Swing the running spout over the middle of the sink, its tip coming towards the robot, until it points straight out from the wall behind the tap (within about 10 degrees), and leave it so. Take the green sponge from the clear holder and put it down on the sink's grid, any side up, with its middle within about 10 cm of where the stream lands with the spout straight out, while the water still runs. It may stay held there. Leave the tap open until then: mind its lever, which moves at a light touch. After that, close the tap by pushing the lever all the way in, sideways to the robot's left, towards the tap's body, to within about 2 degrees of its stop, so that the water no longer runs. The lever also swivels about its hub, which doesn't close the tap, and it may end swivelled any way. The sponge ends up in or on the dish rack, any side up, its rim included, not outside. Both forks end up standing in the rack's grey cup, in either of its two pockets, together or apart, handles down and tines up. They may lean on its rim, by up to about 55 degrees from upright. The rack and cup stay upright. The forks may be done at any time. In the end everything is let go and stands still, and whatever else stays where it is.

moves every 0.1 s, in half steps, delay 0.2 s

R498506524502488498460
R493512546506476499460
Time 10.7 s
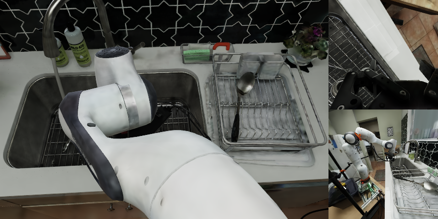C558 R472668311500596471446476420088e524566229

R490518575508462497460
R488524599513452495460
R489520587511460493460
R489522591511458493469
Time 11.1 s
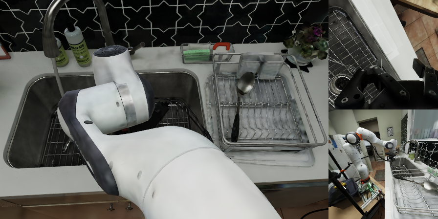C558 R472670316503597474457478412057e521567232

R486520597511454493478
R490514581511462495488
R489514589511460495500
R488516595513456493500
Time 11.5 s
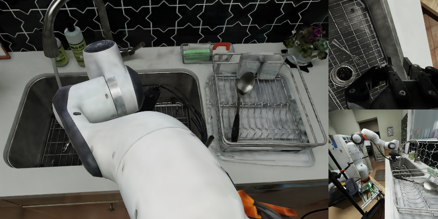C558 R470673327509597480475482405026e514569238

R492512582511462495500
R491516588511460493500
R490522596511454493500
R494516582511462495500
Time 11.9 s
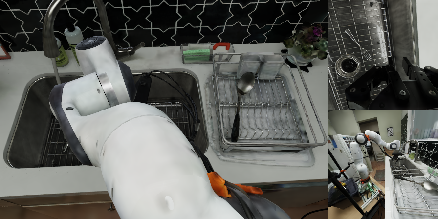C558 R468676337513598486492487401027e508571244

R496532582511460495500
R498546582511458495500
R501542570511464495500
R502558562509466495500
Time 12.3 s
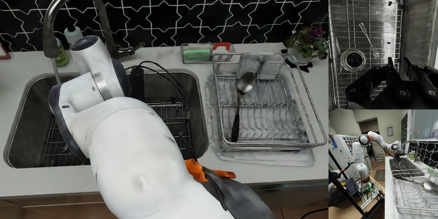C558 R467680347517598494512492401027e503574248

R503570555509466495500
R503582551509462495500
R504564539508472497500
R505570527506474497500
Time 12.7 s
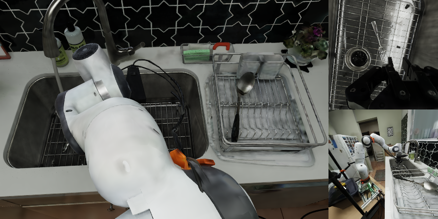C558 R467690354519598501527495404027e499578253

R508568519506476499500
R508568517506476499500
R509564513506478499500
R507548511504484498500
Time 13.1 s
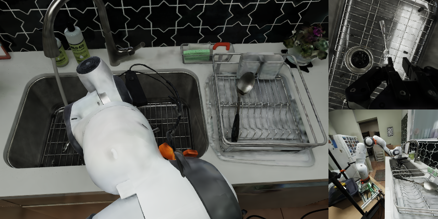C558 R467701357520598505538497407027e496581256

R505540509504486500500
R505530511504486500500
R505526511504488500500
R505524509504490500500
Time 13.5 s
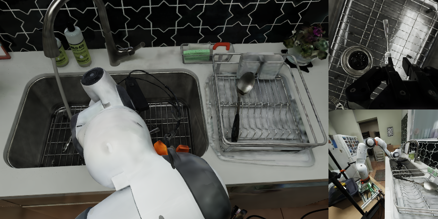C558 R468708358520598508543498410027e494583258

R505522509504490500500
R503520506502490500500
R503520506502490500500
R503520506502490500500
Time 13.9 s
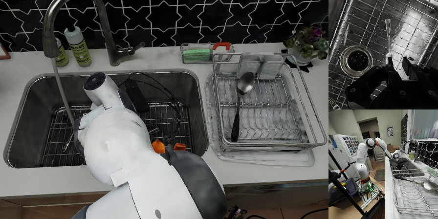C558 R468712358520598509546499411027e494584259

R503514508504492500500
R503508506502494500500
R503502506
R503500506
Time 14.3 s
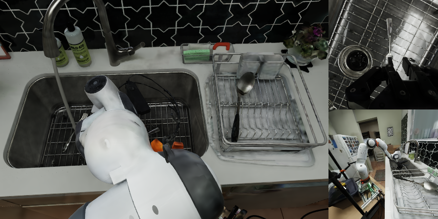C558 R468714358520598510548499412027e493585260

R503498506
R503498506
R502498504
hold
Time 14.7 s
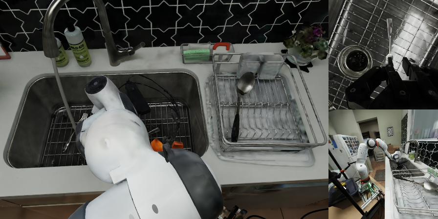C558 R469714358520598510548499413027e493585260

hold
hold
hold
hold
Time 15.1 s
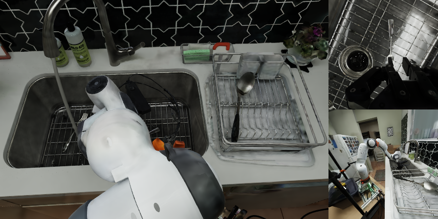C558 R469714359520597511549499413027e493585261

hold
R506528503
R511558507
R511564507
R515584512
R511590513500500500500
R509588515
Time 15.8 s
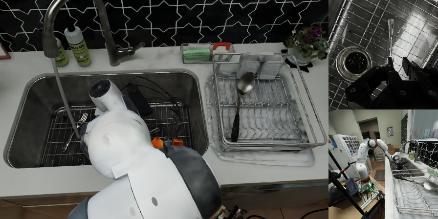C558 R471721359520597511550500413027e492588263

R505568513
R503558514
R498548516
R496542518
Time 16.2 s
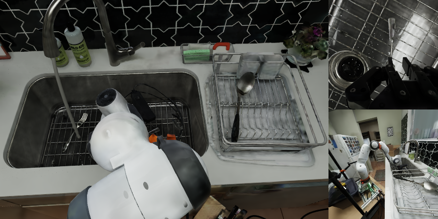C558 R473731359520597511550500414027e490592268

R496540518
R496536518
R494530516
R494528516
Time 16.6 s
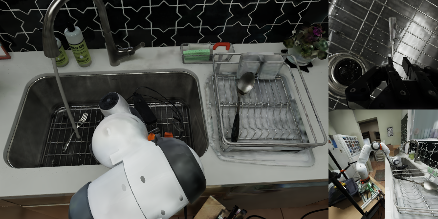C558 R474736360520597511551500414027e489595270

R495526514
R495528514
R497530514
R495524514
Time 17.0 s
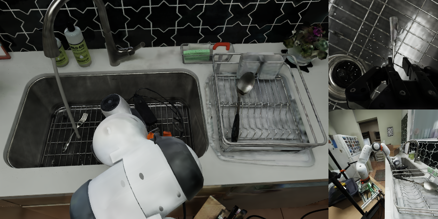C558 R474738361520597512551500414027e489597271

R495520514
R493514513
R491512511
R491510511500502502474
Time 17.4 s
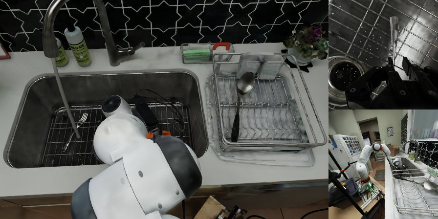C558 R474740361520597512551500414027e489598272

R493512509500502502474
R493512509500500502477
R495510506500500500486
R498506504500500500495
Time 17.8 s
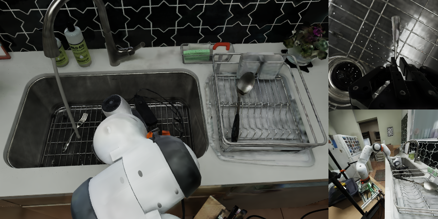C558 R474741362520597511550500414005e488598272

R500504500
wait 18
R487472491
R474440483
R464392476
R459348470
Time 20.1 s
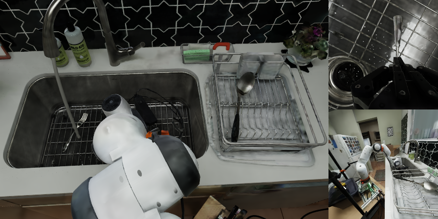C558 R473741362519597512551501414004e488598272

R471360473
R485362472
R497374470
R509410471498504496497
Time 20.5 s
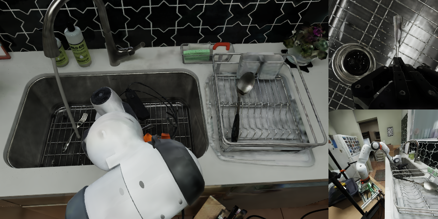C558 R465726361517598512552501415004e490592267

R513436471501504494497
R519458474501504494497
R521470476501504494497
R520472478501504494497
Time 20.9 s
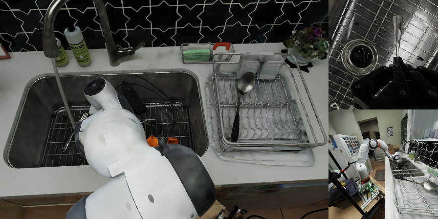C558 R463718361517598511552501414004e492588263

R518470482501504494497
R514470483503502494497
R509474487
R505484490
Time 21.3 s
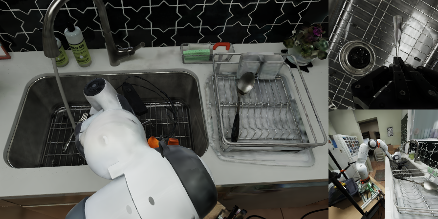C558 R465716359519598511551500414004e492586262

R503494494
hold
R502506504
R499506506
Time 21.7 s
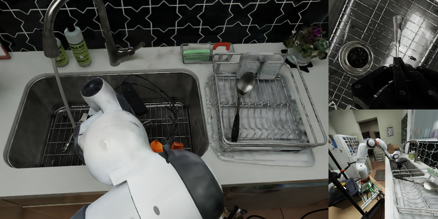C558 R466714357520597511550500414004e493584260

R497506508
R497506508
R497506508
R497506508
R497504508
R497504508
R495502510
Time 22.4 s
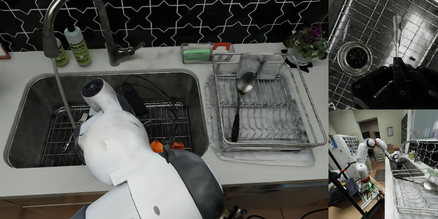C558 R466714357520597511550499414004e493584260

R495502508
R497500508
R498500504
hold
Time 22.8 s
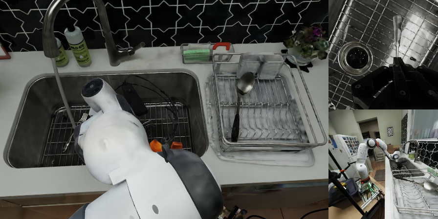C558 R466714358520597511551500414004e493585260

hold
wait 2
R502474500503506510497
R504446502506512521497
R506410499509520535497
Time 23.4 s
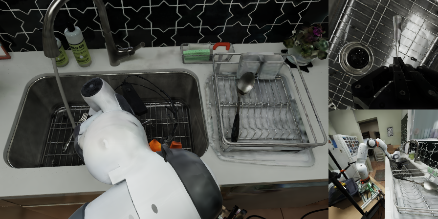C558 R466714358520597512551500414004e494584260

R509384491512526545497
R510366479511526549497
R511362469511524551497
R508364465513524552497
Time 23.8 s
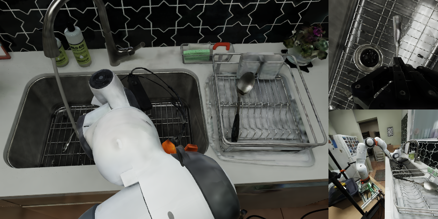C558 R467702363506598518539514409004e500580256

R508368465513524552497
R508372465513524552497
R509374467513522552497
R519376474515524548497
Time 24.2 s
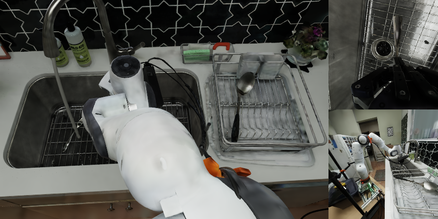C558 R468682364485595526520529406004e511572246

R526378481516526546497
R541384488518532542497
R553388495516534540497
R572396505517538534497
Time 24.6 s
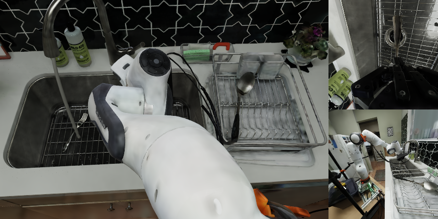C558 R471664365469587538498539408004e519567236

R583402514515542532497
R596410524513546527497
R601418530512550525497
R596434528508546521497
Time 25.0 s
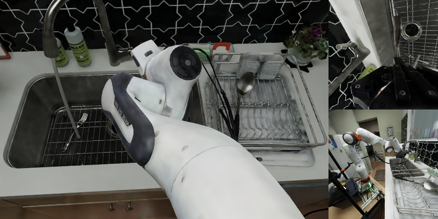C558 R483648371467578552474546415004e525566228

R588448527507540515497
R580456526505536511497
R556468520503526508497
R554466522503526506497
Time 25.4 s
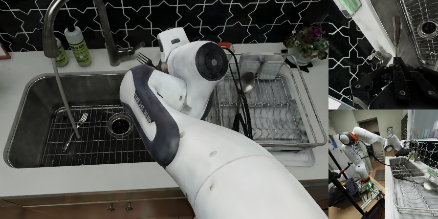C558 R498639377473573563452546426004e528565225

R558464526505526507497
R567458533505530507497
R554468527504524504497
R557468532504526504497
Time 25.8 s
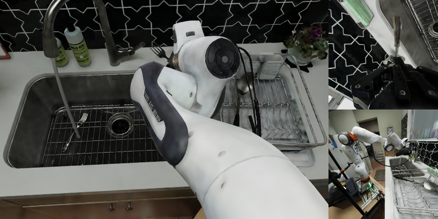C558 R507633381480571568441546434004e528565225

R560468538505528507497
R568466543505532507497
R555474538504526504497
R557474538504526504497
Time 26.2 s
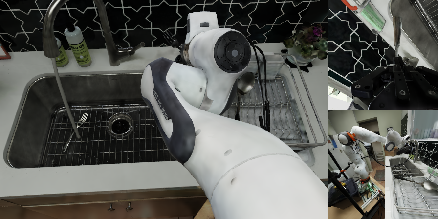C558 R517628385487568572431546444004e528566226

R560472540505528507497
R572466545505532507497
R557474536504524504497
R563476536503526506497
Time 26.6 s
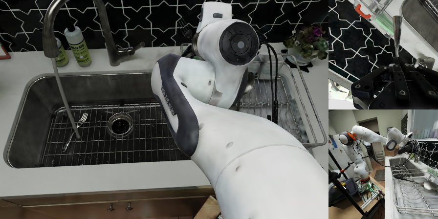C558 R527623390496566575423545456004e527566228

R567478535505526509497
R579476536505530511497
R561482530505524509497
R566484527505524511497
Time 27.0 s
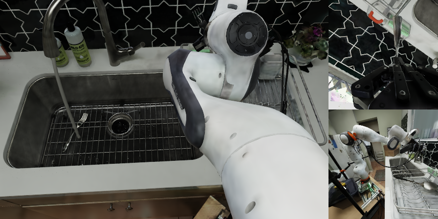C558 R537619394504564576416543468004e527566231

R572486525505526513497
R586486527507528515497
R570490521505522511497
R575496518505522513497
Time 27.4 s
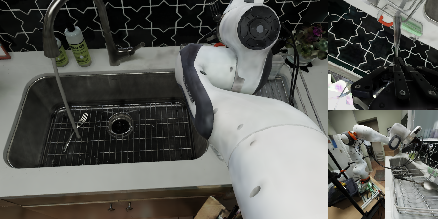C558 R548617397509563577410539480004e527567234

R579500516506522517497
R589500513508526519497
R571500511506520517497
R572506507506520519497
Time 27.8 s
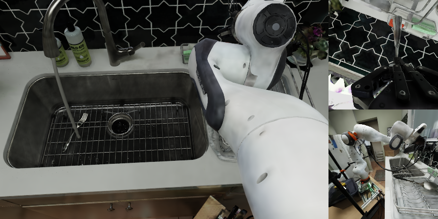C558 R560616398514561578406533491004e528567237

R574510505508520523497
R586512503510520525497
R572510503508516517497
R574514499508514517497
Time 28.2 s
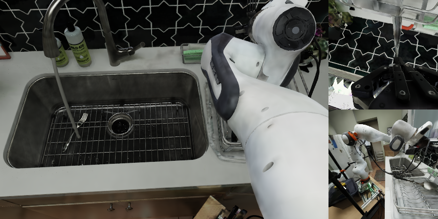C558 R571617398516560578403523503004e529568239

R575516497508514519497
R585520494510516521497
R571516497507512515497
R573516497506512517497
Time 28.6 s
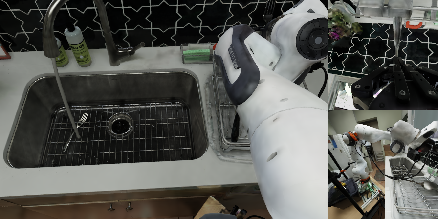C558 R583620396517559579401512513004e530569242

R568516499508512517497
R566516499508510519497
R560516498506508517497
R542512502503504512497
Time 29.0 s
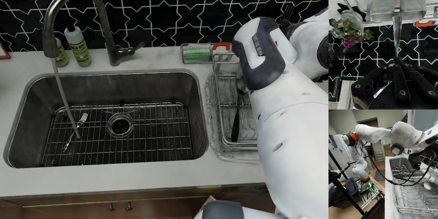C558 R594622395519557580402502521004e531570244

R530508505503502510497
R521506506503500510497
R518506506503500510497
R518506504503500508497
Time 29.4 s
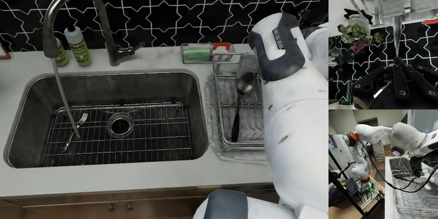C558 R602624394520557580404497526004e533571246

R516506504503500508497
R514506503503498506497
R512506503501498506497
R512506505501498506497
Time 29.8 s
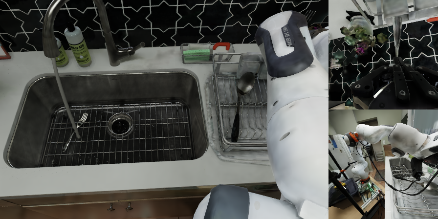C558 R605624393520556580405493529004e533571247

R505504507501496506497
R501504506501496506497
R497502506502494504497
R495502506502494502497
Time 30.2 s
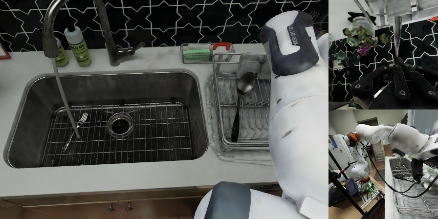C558 R607625393520556580405492530004e534571248

R493500505500494502497
R493500505500494502497
R495500506
R498500504
